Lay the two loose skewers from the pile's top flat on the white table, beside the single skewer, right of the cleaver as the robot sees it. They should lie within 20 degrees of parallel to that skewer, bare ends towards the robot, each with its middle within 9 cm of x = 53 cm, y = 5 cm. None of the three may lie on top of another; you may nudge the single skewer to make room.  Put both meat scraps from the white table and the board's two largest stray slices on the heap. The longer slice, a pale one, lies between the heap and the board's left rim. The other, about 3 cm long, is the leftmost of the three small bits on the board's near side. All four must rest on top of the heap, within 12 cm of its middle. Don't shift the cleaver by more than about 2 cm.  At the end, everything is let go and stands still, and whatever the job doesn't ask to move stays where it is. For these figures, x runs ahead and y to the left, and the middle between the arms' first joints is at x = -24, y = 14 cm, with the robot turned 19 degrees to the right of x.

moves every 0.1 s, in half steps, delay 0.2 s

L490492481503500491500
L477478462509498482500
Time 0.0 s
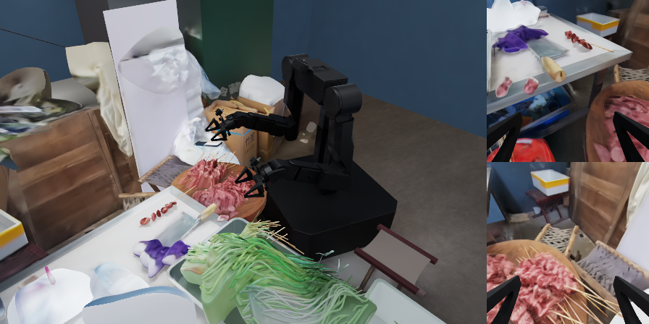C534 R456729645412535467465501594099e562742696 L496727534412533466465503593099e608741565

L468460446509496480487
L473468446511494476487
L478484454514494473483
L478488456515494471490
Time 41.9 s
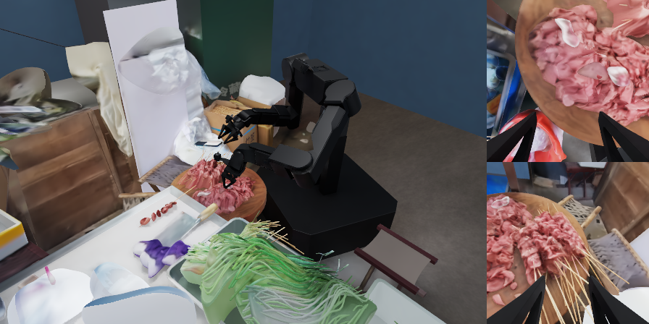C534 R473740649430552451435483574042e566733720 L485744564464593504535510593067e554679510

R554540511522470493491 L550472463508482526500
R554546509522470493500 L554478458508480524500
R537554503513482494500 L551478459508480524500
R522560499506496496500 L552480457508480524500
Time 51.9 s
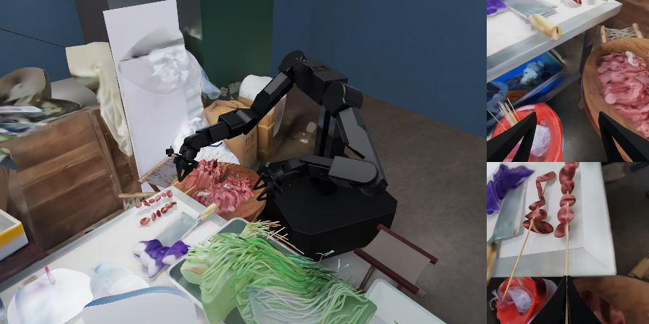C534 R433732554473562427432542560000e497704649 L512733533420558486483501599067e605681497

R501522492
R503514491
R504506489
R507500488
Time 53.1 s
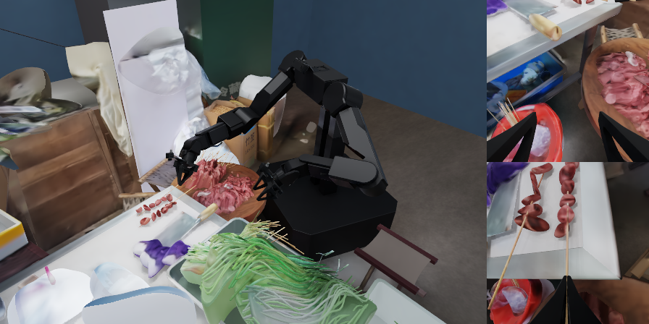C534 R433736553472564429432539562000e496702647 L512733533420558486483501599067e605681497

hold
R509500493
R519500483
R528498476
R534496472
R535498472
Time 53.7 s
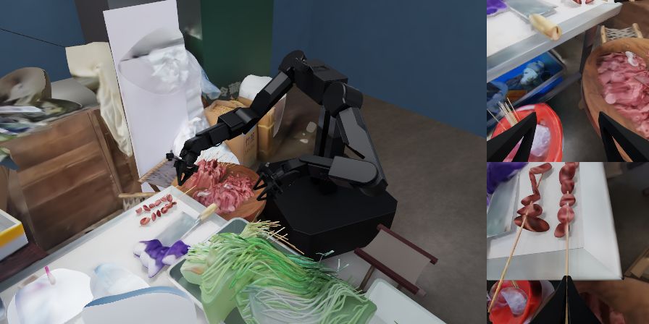C534 R434736552472565430432539563000e496702647 L512733533420558486483501599067e605681497

R533500478
R526502486e502506505
R524500485e498502506
R515500493
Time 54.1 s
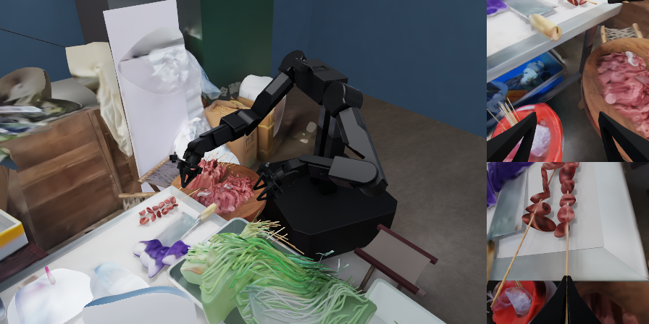C534 R438735547472565429433539563000e498703644 L512733533420558486483501599067e605681497

R508494496
R507494498
R501498503
R497502508
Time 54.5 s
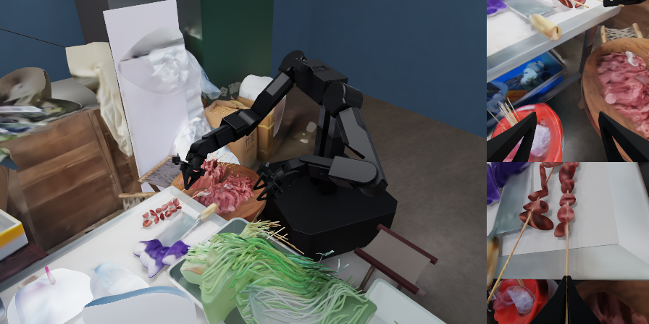C534 R441735545472566430432538562000e498702644 L512733533420558486483501599067e605681497

R491506512
R491506512e488492517
R493508512499504497522e488492517
R484508520503502503522
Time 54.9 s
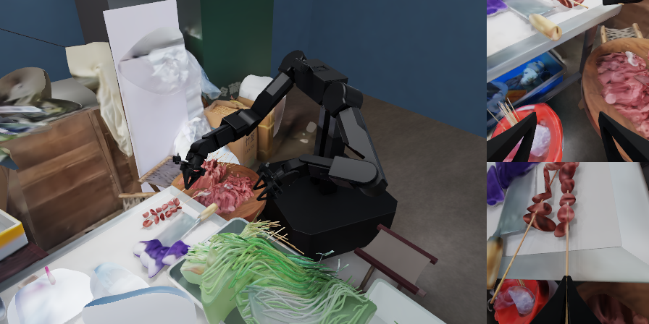C534 R442734544473564428431539561000e498702644 L512733533420558486483501599067e605681497

R485502518500502500515
R486502516
R486500516
R489500513
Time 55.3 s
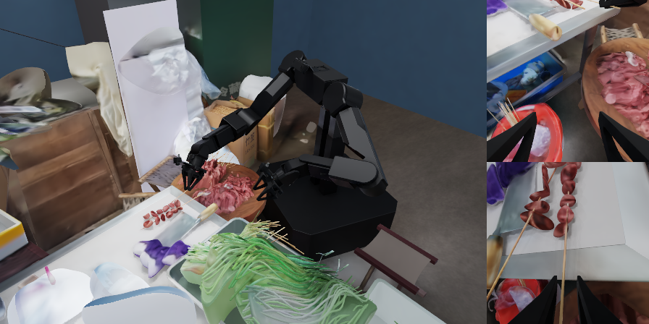C534 R442736544473564428431539561021e497701644 L512733533420558486483501599067e605681497

R494498506
hold
hold
hold
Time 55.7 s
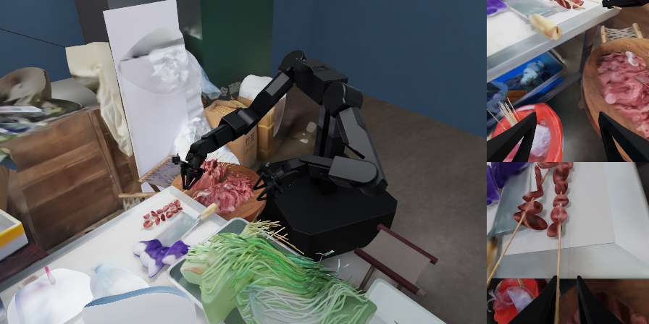C534 R440736546472565429432539562021e496701646 L512733533420558486483501599067e605681497

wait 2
R519474519
R536448536502498501500
R548442543500490506500
R555462543504486506500
R553470547506486506500
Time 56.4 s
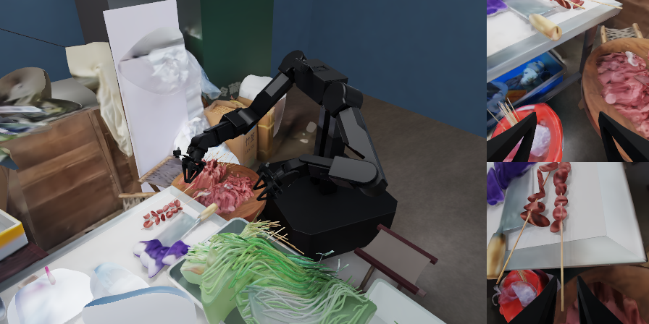C534 R443729552473567430432539563021e496704651 L512733533420558486483501599067e605681497

R536482530504492506500
R535492534504490506500
R547500547509486503500e501514551
R549502564511486504500
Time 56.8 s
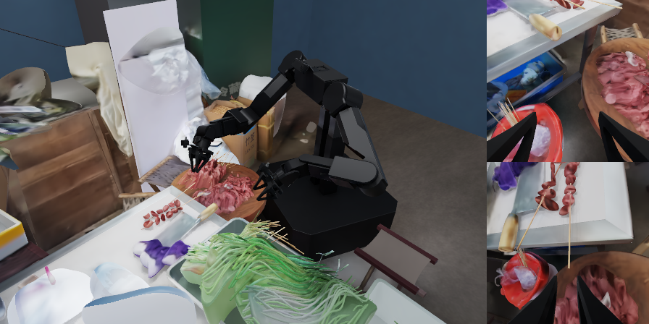C534 R450723560477569431427534559021e496708661 L512733533420558486483501599067e605681497

R536502543508490503500
R539502533505490504506
R550510545509486503506
R551518565513484505500
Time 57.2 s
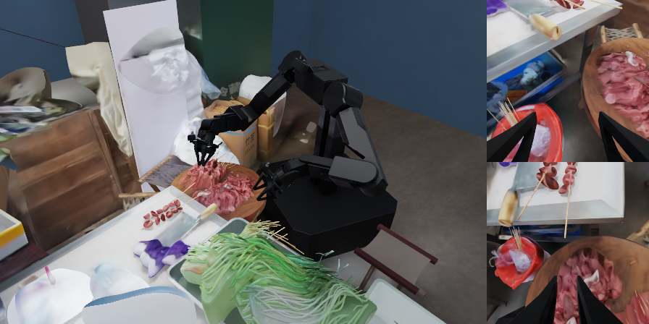C534 R456722570480573435422528556022e495709671 L512733533420558486483501599067e605681497

R535518544508490501500
R538514535506488502500
R548518545510484502500
R551526565514484503500e501494568
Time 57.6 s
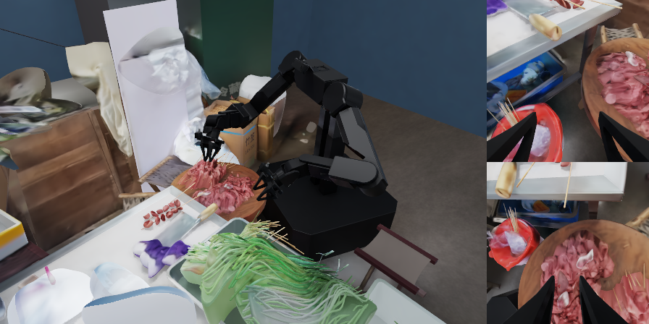C534 R462723580483577439417522551026e496710681 L512733533420558486483501599067e605681497

R536522543510490502500e497488550
R535520538509488503505
R544522543510482502505
R549528560514482503500
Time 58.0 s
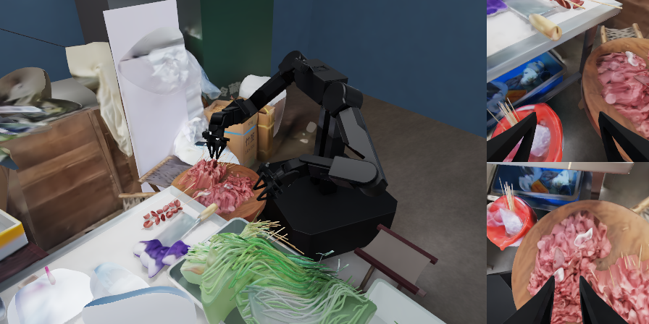C534 R468727590487582444413517546027e496709691 L512733533420558486483501599067e605681497

R533530544510490502500e501486545
R540532536508488501500e498482542
R541532547514484503500
R539530557513484505500
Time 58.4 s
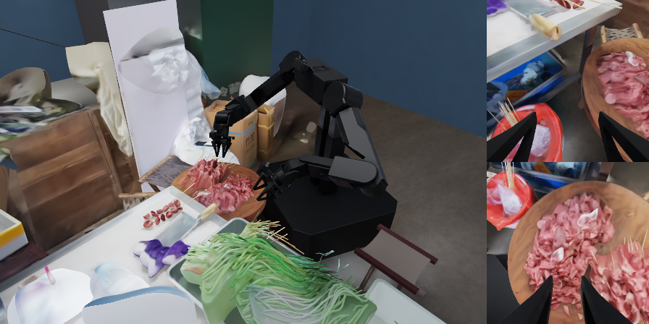C534 R475732599491586449409513538030e496707699 L512733533420558486483501599067e605681497

R530522534508490503500
R538534535508488501500e503486533
R543544541510484502500e504482537
R542552560516484502500
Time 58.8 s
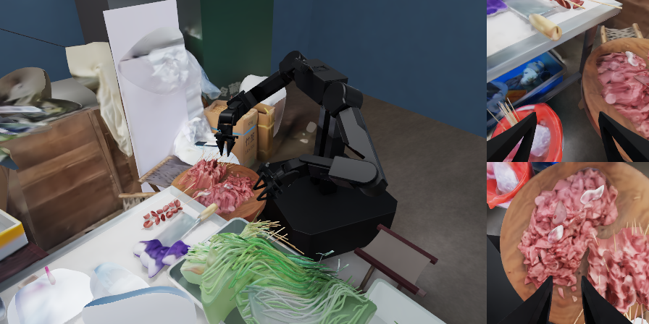C534 R480736608492589455405508532030e497703707 L512733533420558486483501599067e605681497

R526528533508490501500
R532538529508490501500
R538554535510488502500
R544568550513486500500
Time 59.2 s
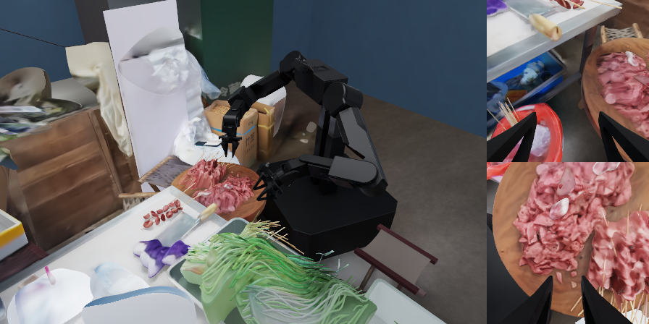C534 R484743616494592461403504524030e497700713 L512733533420558486483501599067e605681497

R535548534509490499500e508496520
R525546524507494498500e507498511
R519546518504494501500
R513550522506496502500
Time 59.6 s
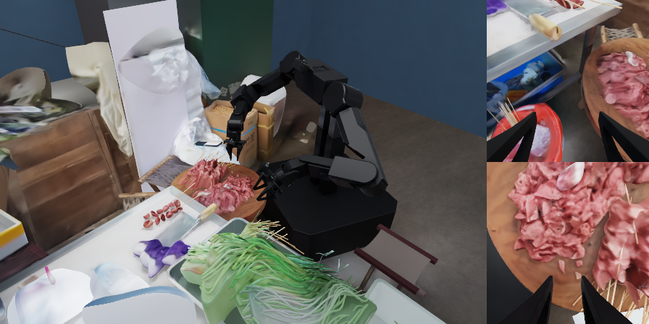C534 R490752623496594466402502517030e500700717 L512733533420558486483501599067e605681497

R516554527509498499500
R513548524507500498500
R509540516
R505536515
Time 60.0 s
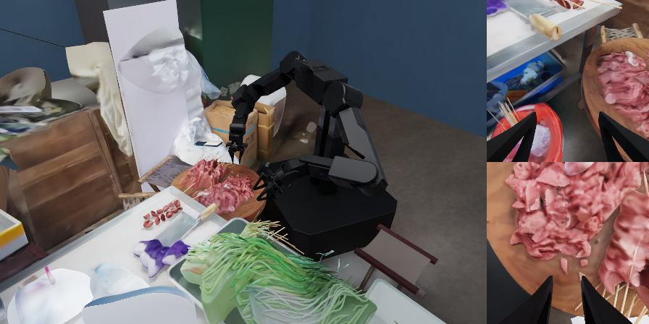C534 R492758624495594467401500514030e501701718 L512733533420558486483501599067e605681497

R508536513
R507534511
R507534511
R507532509
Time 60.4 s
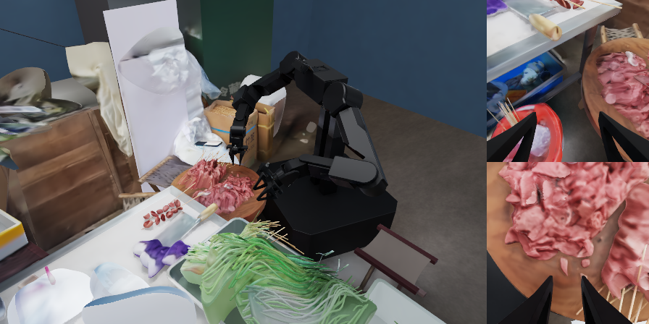C534 R492762625495594467401500514030e501702718 L512733533420558486483501599067e605681497

R510532508
R511526506
R511520504
R509516503
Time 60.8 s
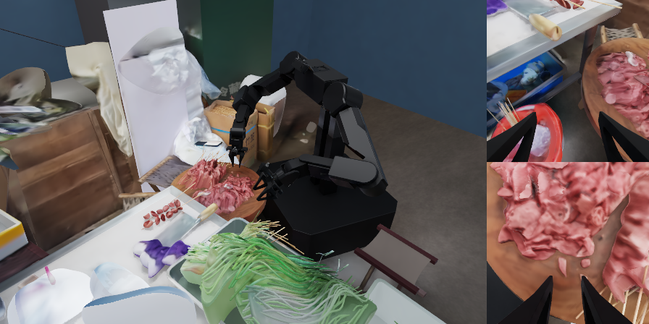C534 R492765626495594468401500515030e502702718 L512733533420558486483501599067e605681497

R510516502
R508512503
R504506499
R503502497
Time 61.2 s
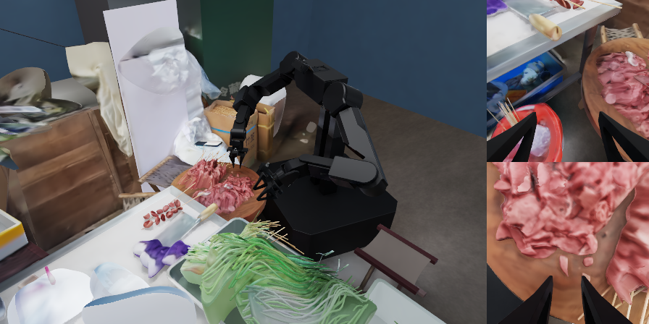C534 R493767627495595469401500515030e502703719 L512733533420558486483501599067e605681497

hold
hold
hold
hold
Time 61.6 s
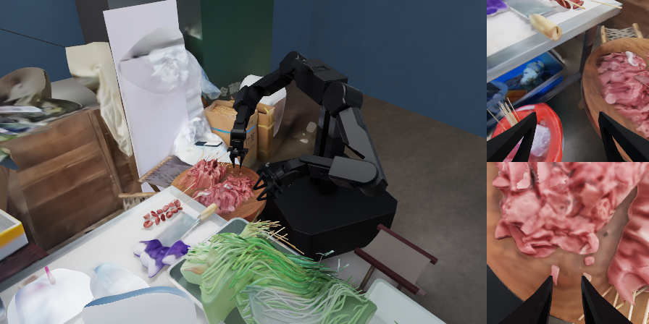C534 R493767628496595469401500515030e503703719 L512733533420558486483501599067e605681497

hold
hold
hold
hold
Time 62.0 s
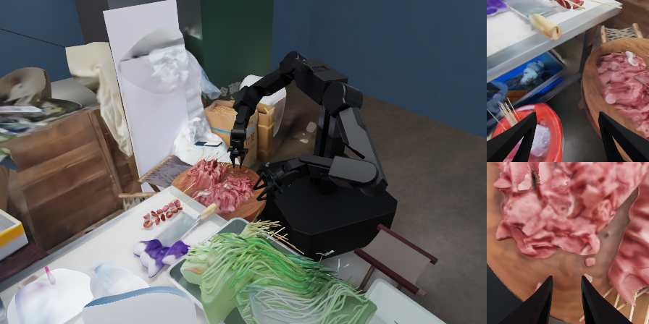C534 R493767627496595469401500515030e503704718 L512733533420558486483501599067e605681497

R516500510500512500500
R529500521500524500500
R550494520497526497500
R540486519496526499500
R526482518497526501500
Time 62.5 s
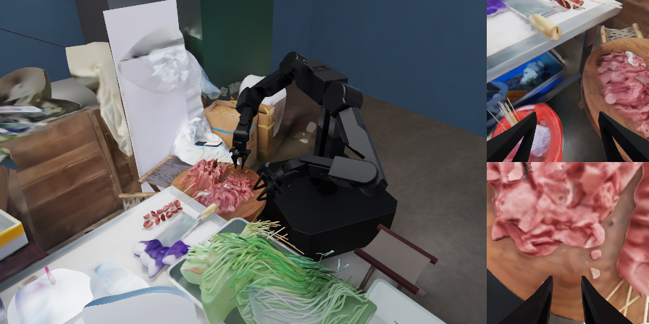C534 R497770630492596471404500527030e506706720 L512733533420558486483501599067e605681497

R519484519497522503500
R519484513496516501500
R514488514497512501500
R507488511497510503500
